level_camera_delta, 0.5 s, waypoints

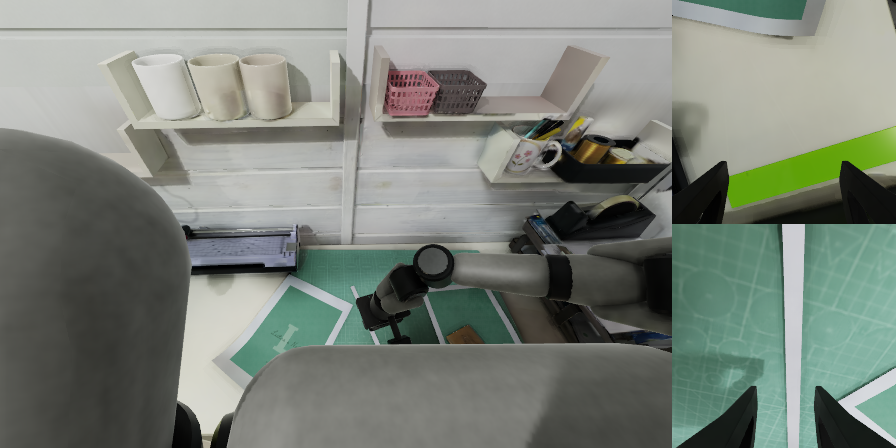R 98 598 266, -5 99 12, -95 -1 -30, 30. L -384 425 239, 42 90 -6, -27 7 -96, 60. Base. Camera 656, 0 71 70, 100 0 0

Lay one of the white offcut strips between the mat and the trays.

R497503499500500500500 L512463498490470487501 B500500500
